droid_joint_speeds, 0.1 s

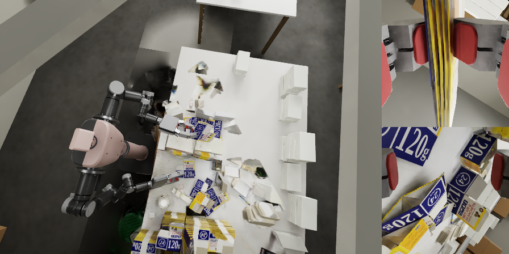R joints -89 100 -149 120 -32 -80 93, 561 -137 122, 76 32 -57, 35 54 77, 100. L joints 34 81 108 112 -7 -79 -51, 631 192 408, 99 -15 -8, 9 86 -51, 15. Camera 621 -17 1522, -3 22 -97, 98 17 1

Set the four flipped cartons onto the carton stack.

[-0.26, -0.31, 0.15, -0.47, -0.65, 1.54, -0.93, 0.05, -0.81, -0.20, 0.55, -0.61, -0.65, 0.01, 1.36, 0.87]
